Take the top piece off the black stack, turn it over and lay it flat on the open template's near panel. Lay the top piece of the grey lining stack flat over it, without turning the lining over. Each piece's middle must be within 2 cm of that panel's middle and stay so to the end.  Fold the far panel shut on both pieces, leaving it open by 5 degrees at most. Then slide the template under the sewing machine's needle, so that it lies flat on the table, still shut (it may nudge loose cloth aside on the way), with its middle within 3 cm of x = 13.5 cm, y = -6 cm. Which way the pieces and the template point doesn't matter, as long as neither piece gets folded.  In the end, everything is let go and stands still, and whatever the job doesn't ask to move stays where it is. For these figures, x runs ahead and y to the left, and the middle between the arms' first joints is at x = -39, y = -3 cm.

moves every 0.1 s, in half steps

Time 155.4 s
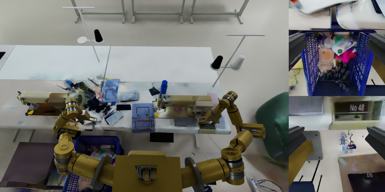C559 R619816369499600500600501492091e661764338 L382815375500600501600500498092e345769350

L514506505500490500493
L527510513500482500493
L553518523500468500478e517486519
L574526530498454500483e529482529
L578532536498448502469
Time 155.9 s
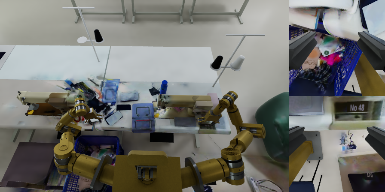C559 R619816369499600500600501492091e661764338 L395820381500600501595500530063e351768354

L592536540498444500480
L586550532498452500476
L573562526500462500488
L545566514498476500490e524522493
L522566503498488500500e503520486
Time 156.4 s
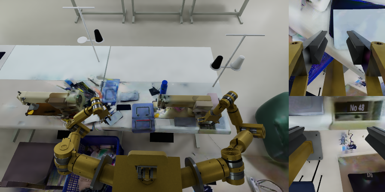C559 R619816369499600500600501492091e661764338 L414835389501600501578499562032e365773357

L502546500498494502500
L496526496
L496510500
L496502500
hold
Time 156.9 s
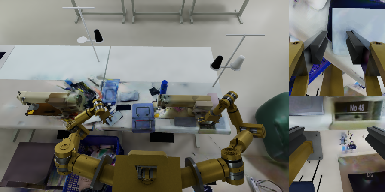C559 R619816369499600500600501492091e661764338 L414840388500600500577500564032e364775355

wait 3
L494500498500502498500
L490500498
L490504498
L496508500
L498508500502500500469
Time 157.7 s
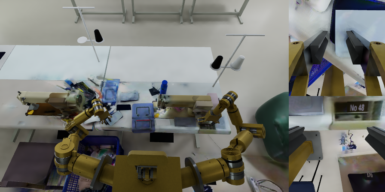C559 R619816369499600500600501492091e661764338 L413841388501600500578499563025e363776354

L500506500502500500469
L500502498500500500483
L496500500500500500493
L498500500500500500493
L498500500500498500493
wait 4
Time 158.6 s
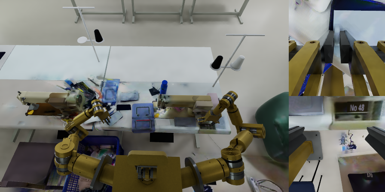C559 R619816369499600500600501492091e661764338 L413841388501600501578498563008e363775354

L502480502500504500493
L504460504
L510422510500508500493
L513394511500512500493
L517376519502514498493
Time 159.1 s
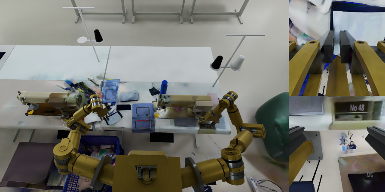C559 R619816369499600500600501492091e661764338 L413824389500600499582501557008e367767361

L519372519502514498493
L537374516504520498493
L555378511504528498493e540394546
L592420500504540496493e550412534
L616460494504546496493
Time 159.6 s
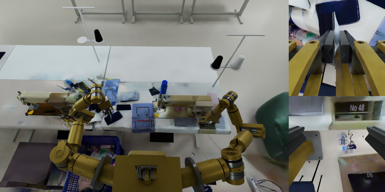C559 R619816369499600500600501492091e661764338 L429798390502600500595498532008e380747372

L631498482502546496493
L635518477502544494493
L629530476502532494493
L623534478500520494493
L615540480500512492493
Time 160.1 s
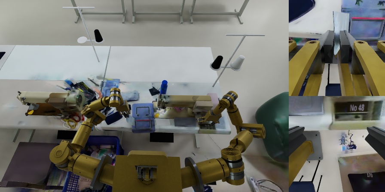C559 R619816369499600500600501492091e661764338 L463804385509600500600491503008e401747371

L607546485500504492493
L599556485500502492493
L594562487500500492493
L586566490500500494493
L582568490500502494493
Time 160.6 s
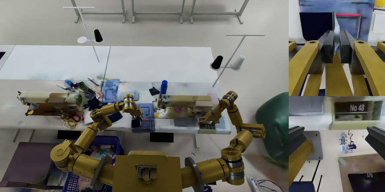C559 R619816369499600500600501492091e661764338 L489819383517599501599483502008e414753366

L576568492500502494493
L570566493500500494493
L560560493
L552558493498500498493
L540544496e525498487
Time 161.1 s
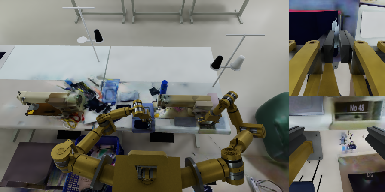C559 R619816369499600500600501492091e661764338 L506835382521598500598479503008e424758360

L528534497e520492493
L512516503
hold
hold
hold
R482504507500500500495 L500498500500502500514
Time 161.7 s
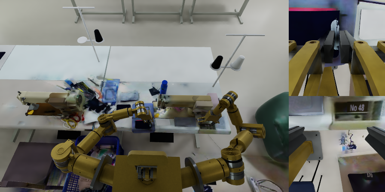C559 R619816369499600501600501492090e660764339 L508839382521598500598479502009e426757360

R465506512500498500495 L500496500500502500510
R427512524500496500484 L500484500500500500509
R399518533500496500487e432494545 L500474500
R376518538500494502478e420488550 L479458519503498484508
R378518542500494500486 L458448534507494470508e364532543
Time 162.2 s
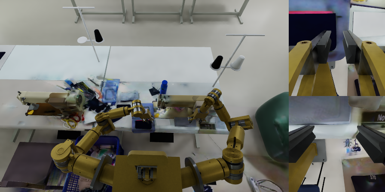C559 R597821377500600500600500494063e644765348 L507831384529596502596471502022e416759361

R372520540498494500478 L421466560510490455513e299570524
R368520538498494502486 L399478575513490445510
R379532534500494502481e407494525 L384498576511488445514
R391544529500496500489e417498514 L381510574509488447510
R429558517500498500491 L381524572508486450513
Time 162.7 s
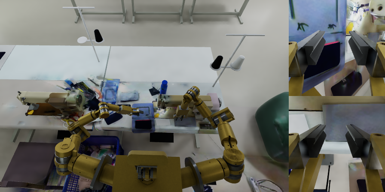C559 R568831388499600501600501497033e620765355 L485823403573567515567426501042e365779352

R452570506 L381534570506486452508
R480556499 L391540561504488458511
R494534492 L401538563502488462507
R500516496 L434528543499490472507
R502504498 L461516528497492482500
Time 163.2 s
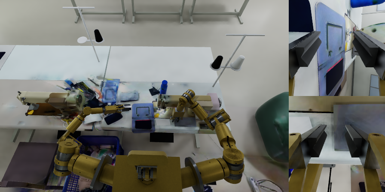C559 R563840388499600500600501497031e616770353 L463830418589537525539408500055e349788333

L485506511500498490500
L496502504
hold
hold
hold
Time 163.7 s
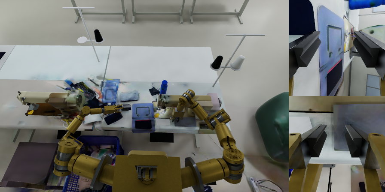C559 R564840388499600500600501497031e616770353 L461830419590535525536407501055e350789333

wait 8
R498506500
R500512500
R502510498498498498469
R500506498498498498469
R498502500500500500483
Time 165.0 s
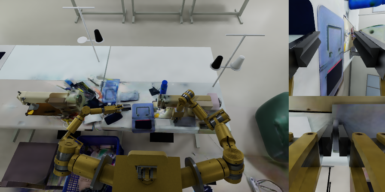C559 R564842388500600499600500498008e616770353 L462830419590535525536407501055e350789333

R500502500500500500493
R500500500500500500493
R500500500500500500493
hold
hold
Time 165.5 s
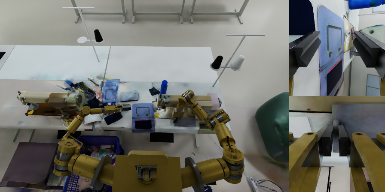C559 R564842388500600499600500498008e616770353 L462830419590535525536407501055e350789333

hold
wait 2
R500480500
R500460500
R498424504
R498396504
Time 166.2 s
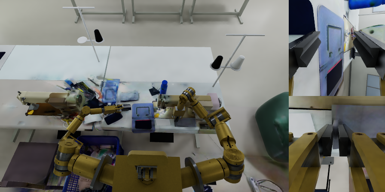C559 R565831387501600498600499498008e614764356 L462830419590535525536407501055e350789333

R496380506
R496374506
R494372508
R494372508
R482372505502498504493e485402521
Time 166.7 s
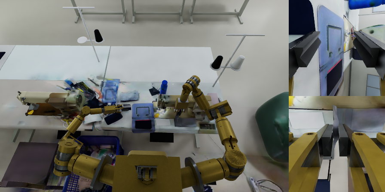C559 R563799387500600498600500499008e608746362 L462830419590535525536407501055e350789333

R468374504504498506493e483394517
R428428499505498512493
R385482492503496518493
R375518484499494516493
R377534484499496516493
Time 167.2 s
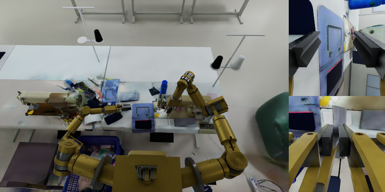C559 R539789386487599500599513501008e598737363 L462830419590535525536407501055e350789333

R383542484499498514493e453524488
R389544485499498514493e455524486
R397550487499498512493
R399556487499500512493
R405560487499500512493
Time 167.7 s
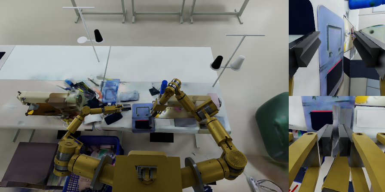C559 R510802384474597500597526501008e586745359 L462830419590535525536407501055e350789333

R411564486499498512493
R415566488499498512493
R417568488497500512493
R421568490497500512493
R425568490499498512493
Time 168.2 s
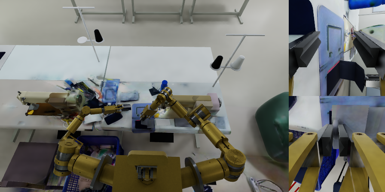C559 R488819384462593500593538501008e578755353 L462830419590535525536407501055e350789333

R431566489498500508493
R437562491498500506493
R443554491
R451550490
R461538490
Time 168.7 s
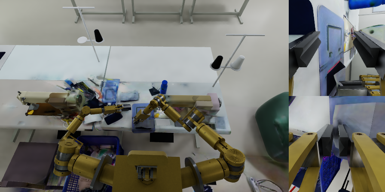C559 R474835383459591500591541502008e569757347 L462830419590535525536407501055e350789333

R470526491
R484514495
R494502496
hold
hold
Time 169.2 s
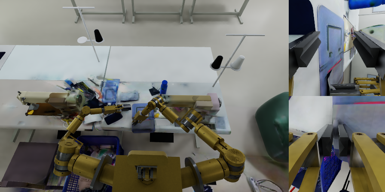C559 R471837382459591499591541501008e565756345 L462830419590535525536407501055e350789333

hold
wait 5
R500498500500500500514
R500496500500500500510
R500488500500500500508
R500478500
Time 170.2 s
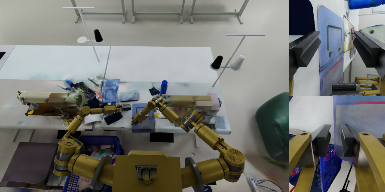C559 R471836382460591499591540501017e567758345 L462830419590535525536407501055e350789333

R509466486500516508500
R519458469503530514500
R542498450505542518490
R547522436505554524490
R543552440505536516488e584600454
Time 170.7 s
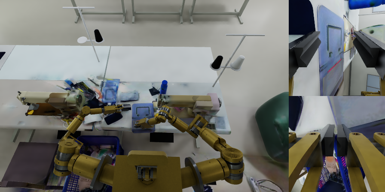C559 R476831371448583519578555470002e585779341 L462830419590535525536407501055e350789333

R530566451502516508500e556568457
R521556473500508502500
R511544481
R504522492
R502508496
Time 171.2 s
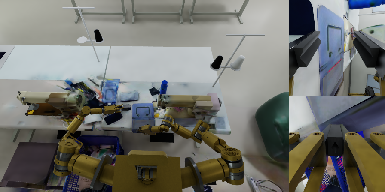C559 R480841366447582523575557466000e592788335 L462830419590535525536407501055e350789333

hold
hold
hold
R500502500
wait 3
R500506500
R500508500
R502506498
hold
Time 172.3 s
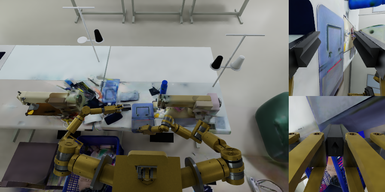C559 R479841366447581523574558467000e592788334 L462830419590535525536407501055e350789333

hold
R502502500
R502502492
R501502484
R501502482
R501502484
R501504484
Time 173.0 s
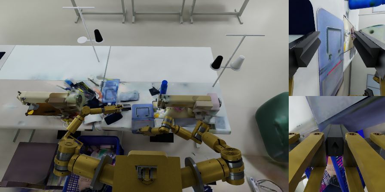C559 R479841364447581524574558467000e592789333 L462830419590535525536407501055e350789333

R501504486
R501504488
R501502488
R501502488
R500502490
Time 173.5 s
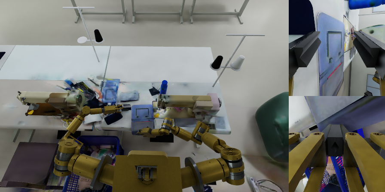C559 R479841361447582523574558467000e592790333 L462830419590535525536407501055e350789333

R500488494
R502474496
R500482500
R498496502
hold
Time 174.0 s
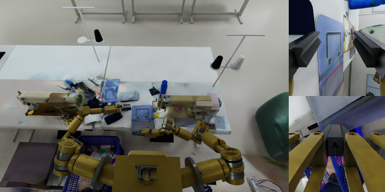C559 R480839359448582523575557466000e591789333 L462830419590535525536407501055e350789332

R500502500
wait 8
R500508496500498500500 L508502492500496500500
R500516492500496500500 L515504485500494500500
R502518494 L509508486
R502518498 L502504492
R502514500
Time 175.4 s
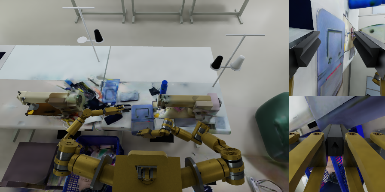C559 R479841359446582522575558468000e592790332 L464831416590534527535406501055e349790330

R502510498
R502506498
R502504500
hold
hold
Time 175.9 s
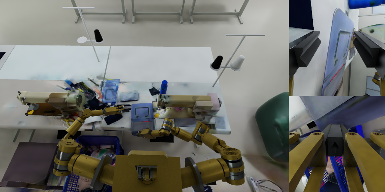C559 R479842358446582522575558468000e592790332 L464831416590534527535406502055e349790330

hold
hold
L525504511
L549510522500502502500
L561502521
L561494519
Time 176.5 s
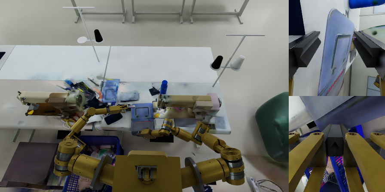C559 R479842358446582522575558468000e592790332 L473832420590535527536407501055e355791335

R502500500 L536482500522516505496
R502498500 L511470483543530510500
R502496500 L497464476553534509491
R500494500 L494462468561538509493
R500496500 L492458460565538509489
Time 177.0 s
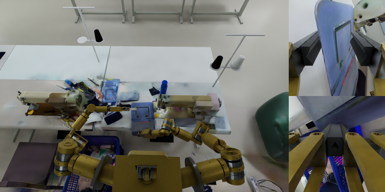C559 R480843358447582522576557468000e592790332 L475825413593534515537423448044e357790337

L490452452568536507493
L489460442570532509491
L491470436573526511495
R500496500 L491488434575528510490
R500496500 L491504434573532511493
